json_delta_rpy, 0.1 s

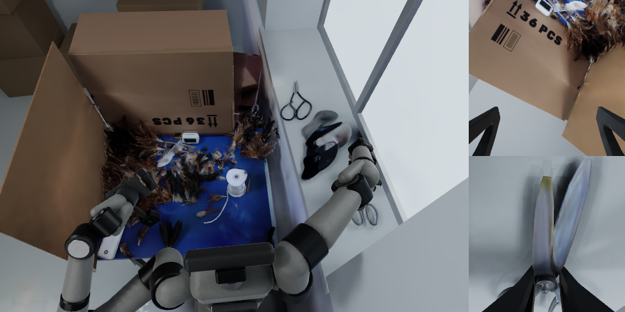R 296 -527 227, -31 4 -95, 1 -100 -4, 21. L 280 255 529, 79 -2 -61, -31 85 -43, 89. Camera -136 -5 1282, 53 -4 -85, -9 -100 -1

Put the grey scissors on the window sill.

{"right": {"position": {"x": 0.1, "y": 0.7, "z": 0.1}, "rotation": {"roll": 0.0, "pitch": 0.3, "yaw": 0.0}, "grip": 0.49}}
